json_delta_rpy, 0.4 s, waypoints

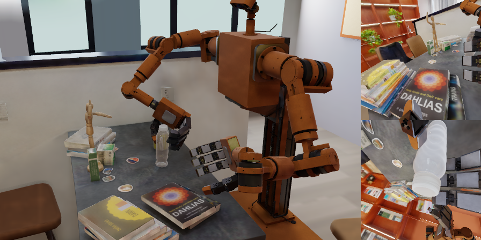R 425 2 120, 74 53 -42, 47 -85 -24, 38, tips -130 -50 135, -157 -112 124, -116 -126 125, -89 -148 113. L 406 425 149, 93 1 -37, 12 -95 29, 121, tips -132 38 143, -217 178 106, -191 208 105, -161 232 94. Camera 847 1412 761, -32 -88 -34, -94 34 0

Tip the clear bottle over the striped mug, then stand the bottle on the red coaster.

{"right": {"position": {"x": 4.1, "y": -4.7, "z": 15.6}, "rotation": {"roll": 0.4, "pitch": -0.1, "yaw": -0.2}, "grip": 0.32, "thumb": {"thumb_x": 0.7, "thumb_y": 0.7, "thumb_z": 0.7}, "index": {"index_x": -0.2, "index_y": -0.2, "index_z": 0.3}, "ring": {"ring_x": -0.4, "ring_y": -0.3, "ring_z": 0.0}}, "left": {"rotation": {"roll": 0.0, "pitch": 0.1, "yaw": 0.0}, "thumb": {"thumb_x": 0.0, "thumb_y": -0.3, "thumb_z": 0.1}, "index": {"index_x": 0.8, "index_y": -0.6, "index_z": 0.7}, "middle": {"middle_x": 0.2, "middle_y": -0.2, "middle_z": 0.2}, "ring": {"ring_x": 0.4, "ring_y": -0.3, "ring_z": 0.4}}}
